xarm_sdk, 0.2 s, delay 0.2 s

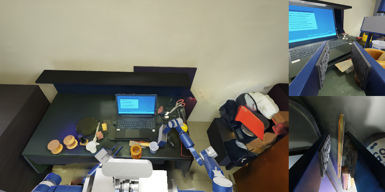R 492 -154 27, 3 25 -97, -99 14 0, 19. L 391 142 140, 79 -62 0, -62 -79 -1, 31. Camera -116 -52 1245, 68 2 -73, 3 -100 1
right.set_servo_cartesian([492.4, -154.4, 27.4, 179.7, 14.6, -97.9])
right.set_gripper_position(190)
left.set_servo_cartesian([391.3, 141.7, 140.4, -82.3, -89.1, -135.8])
left.set_gripper_position(307)

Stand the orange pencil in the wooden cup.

right.set_servo_cartesian([491.4, -153.2, 19.8, 179.6, 14.6, -97.9])
right.set_gripper_position(5)
left.set_servo_cartesian([390.3, 139.8, 141.9, -52.7, -89.2, -165.5])
left.set_gripper_position(313)
